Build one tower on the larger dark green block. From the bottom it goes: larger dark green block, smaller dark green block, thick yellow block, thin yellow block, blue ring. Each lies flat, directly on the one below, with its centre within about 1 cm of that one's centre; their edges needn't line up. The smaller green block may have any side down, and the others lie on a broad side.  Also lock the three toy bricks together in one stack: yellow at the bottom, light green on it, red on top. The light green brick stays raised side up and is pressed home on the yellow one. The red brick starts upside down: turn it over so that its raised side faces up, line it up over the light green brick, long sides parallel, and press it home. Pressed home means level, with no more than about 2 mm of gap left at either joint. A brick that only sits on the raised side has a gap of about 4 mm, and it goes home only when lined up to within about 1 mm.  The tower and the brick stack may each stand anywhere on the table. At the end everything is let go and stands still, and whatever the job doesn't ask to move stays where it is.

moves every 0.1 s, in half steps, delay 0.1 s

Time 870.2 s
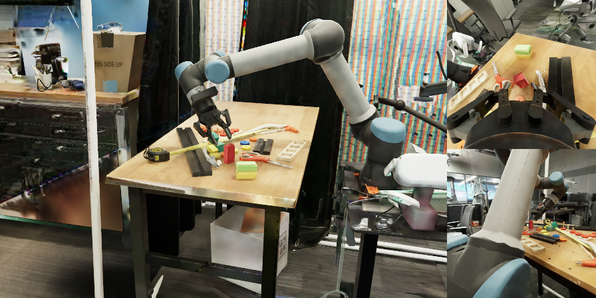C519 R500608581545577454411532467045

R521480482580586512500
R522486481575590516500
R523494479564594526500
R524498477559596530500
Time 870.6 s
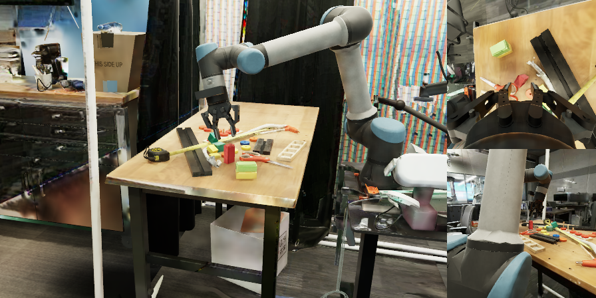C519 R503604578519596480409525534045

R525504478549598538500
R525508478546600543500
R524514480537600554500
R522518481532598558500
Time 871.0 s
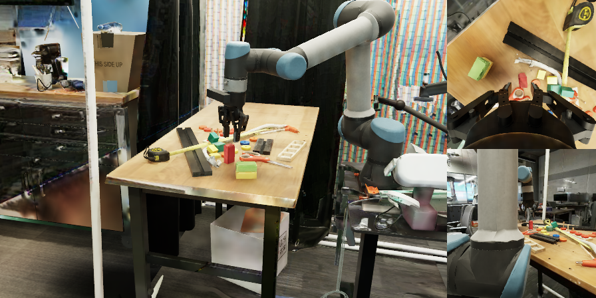C519 R506604574491599509446488583045

R520524484521592568500
R518526486516590572500
R516528489509586579500
R514528490505582583500
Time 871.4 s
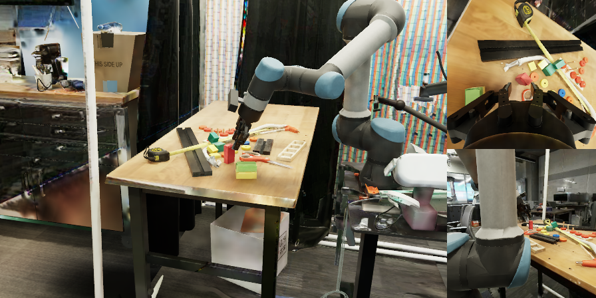C519 R510608571464586535511466593045

R508530495498572586500
R507530497495564587500
R503528502495546568500
R502522501496530552500
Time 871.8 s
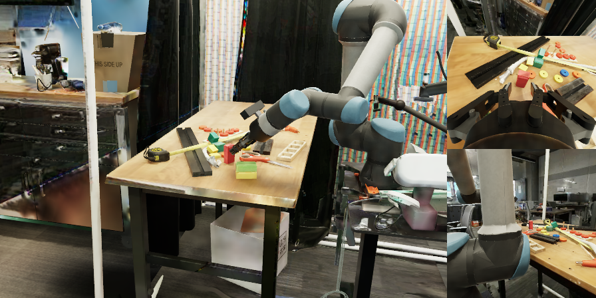C519 R511612569444562555563488577045

R500514504498514525500
R502510504501506510500
R502506504
R502506504
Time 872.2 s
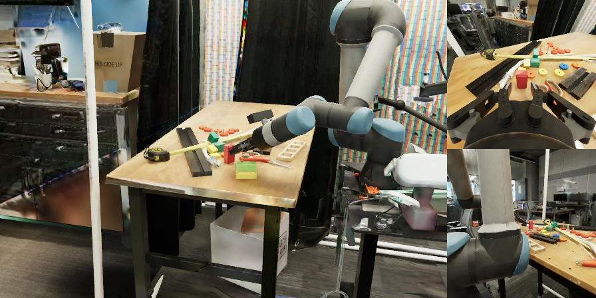C519 R511613569440553560571501570045

R501506503
R501506503
R501504503
hold
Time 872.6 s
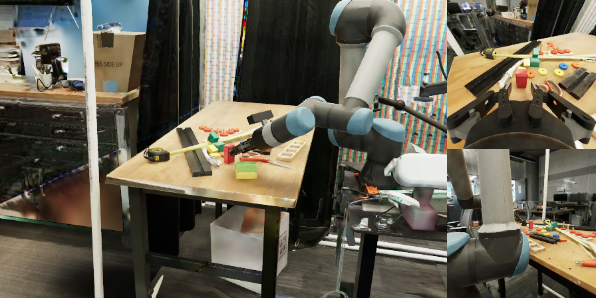C519 R511614570441553560571500570045

hold
R490508512
R481516523
R474522531
R475522529
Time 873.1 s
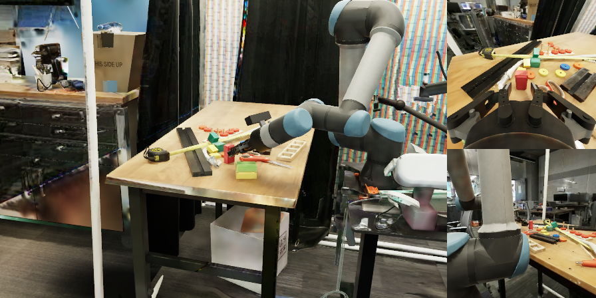C519 R509616572441553560571500570045

R481518523
R484516518
R494508510
R497506505
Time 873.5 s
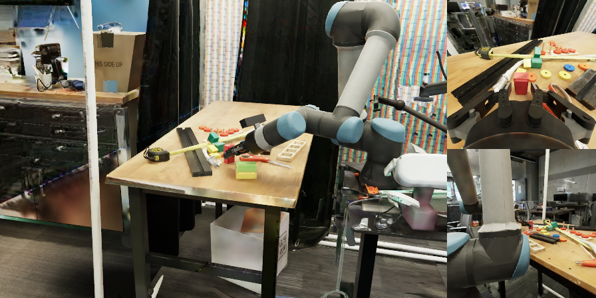C519 R505619575441553560571500570045

R501500503499500502460
R499500502499500502460
R499498502500500500460
R500496500500500500470
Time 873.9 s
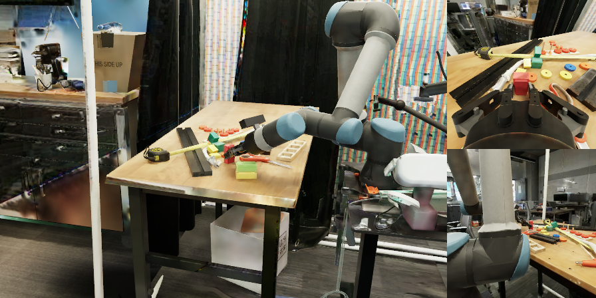C519 R505619576440553560571500570029

R501480498496496495470
R499462497489492491470
R507448478471478470490
R511444460457466452490
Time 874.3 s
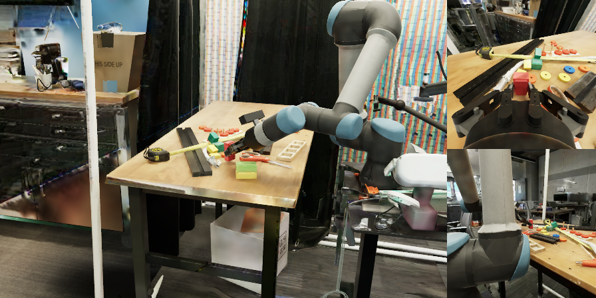C519 R506616576441558556569499573029

R519450439446454431490
R520458435449450423490
R524470432453450416490
R525474433460450413490
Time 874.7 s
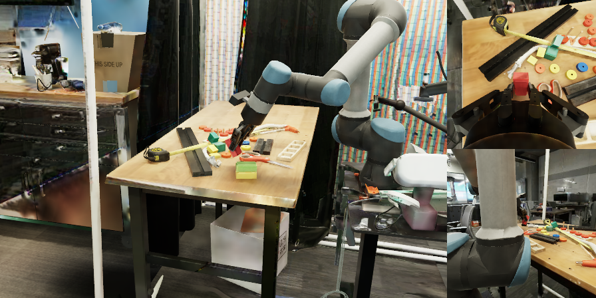C519 R509608565464591520546499589029

R524482435468452412490
R524484435475450411490
R522492438483456421490
R523496441491460428490
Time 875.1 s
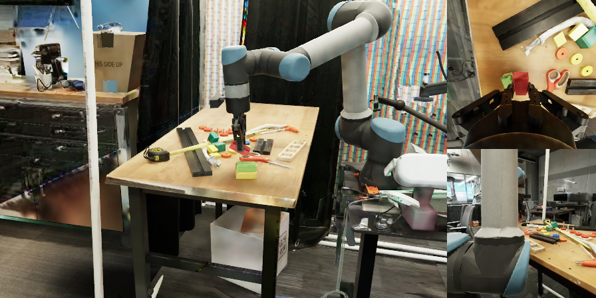C519 R515605554516599498516499599029

R516510451496470443490
R512520458499474452490
R506528475498484473490
R501526487499492487490
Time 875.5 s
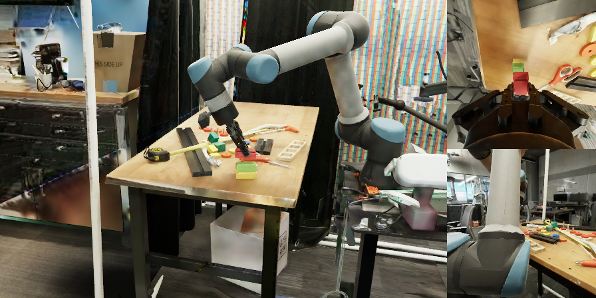C519 R518607546550586502497499600029

R499516497
R499508497
hold
hold
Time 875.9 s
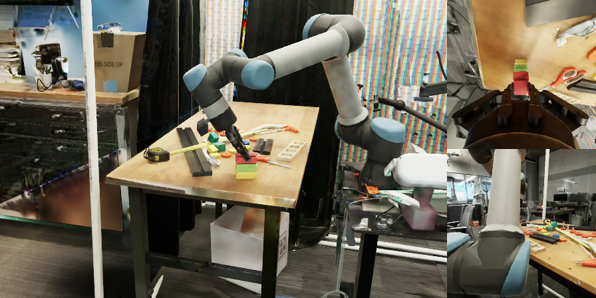C519 R518610545553585503495500600029

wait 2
R501502498
R503502499501500503490
R503506499
R503506499
R500506500
R500506500
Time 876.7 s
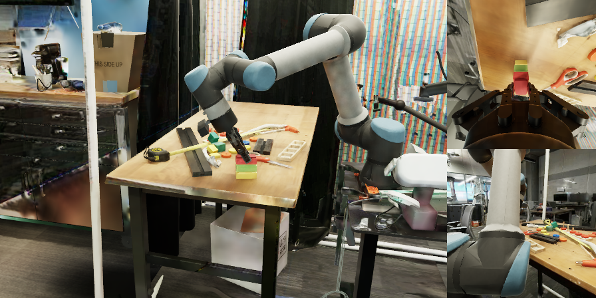C519 R519611545552585503495500600029

R500506500
R500508500
R500508500
R500510500
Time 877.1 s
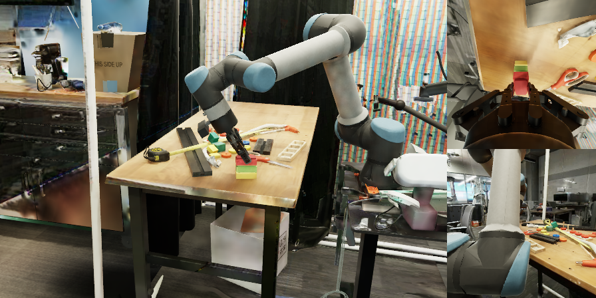C519 R518612545552586503495500600029

R500508500
R500506500
hold
hold
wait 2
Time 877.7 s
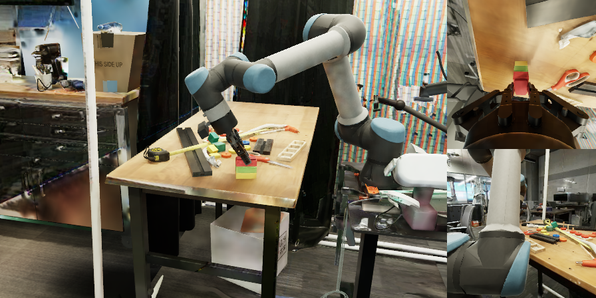C519 R519612545552586503495500600029

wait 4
R500504500
R500504500
R500506500
R500504500
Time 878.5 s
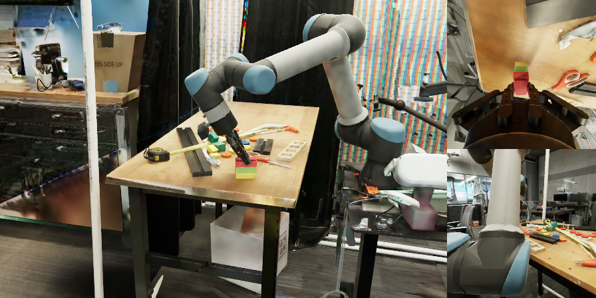C519 R518613545552586503495500600029

R500504500
R500504500
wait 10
R500502500500500500516
R500502500500500500516
R500482500500500500516
R500462500500500500510
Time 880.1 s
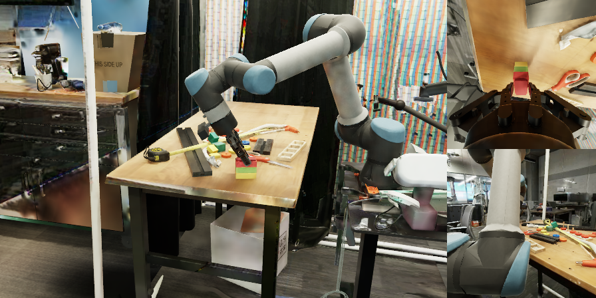C519 R519613545552585503495500600040

R488432523501512510500
R476414549500522519500
R458418594501538532500
R448434621503546537500
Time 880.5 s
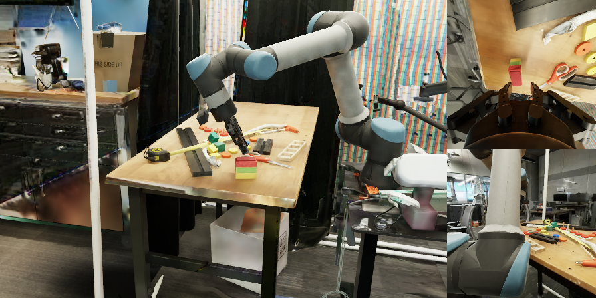C519 R516603550546589500503499600045

R441458643507556545500
R440466644512560548500
R441478647519564549495
R438484648522564547495
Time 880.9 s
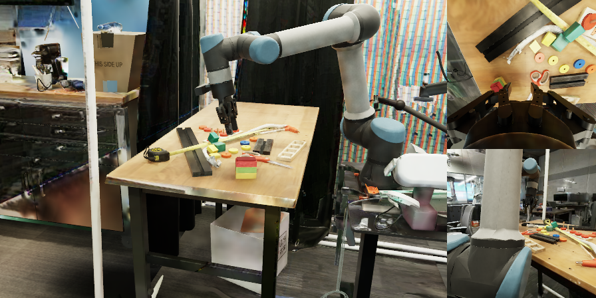C519 R506597574519598494537498593045

R440496649524562541494
R442502650526558538500
R448520635524548529500
R455532621521540523500
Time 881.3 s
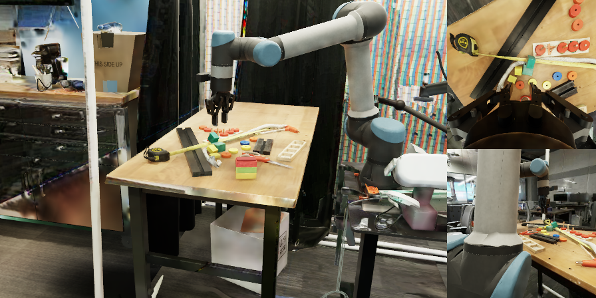C519 R495597601494600507569499573039

R471542576513524513500
R487542544509516508500
R497526512502506504500
R499510506
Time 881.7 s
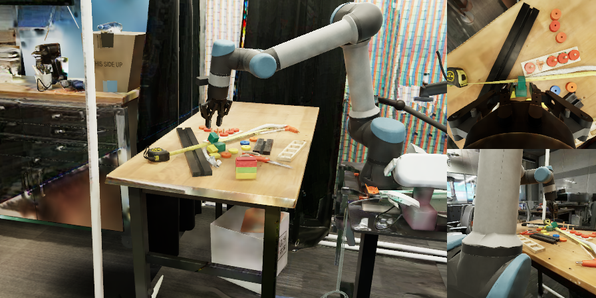C519 R490605613488598517579499562039

hold
R501496503
R501496503
R501496503
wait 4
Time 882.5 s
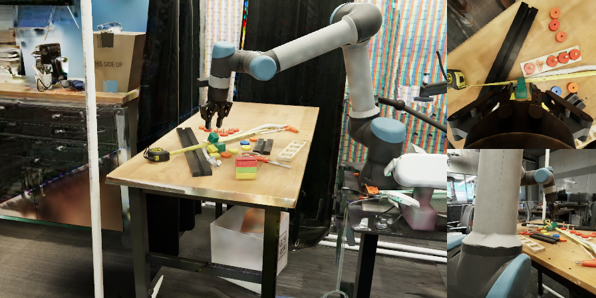C519 R490605614488598517579499561039

R499516502502498501500
R497534501
R497548501
R499550497
R501542498
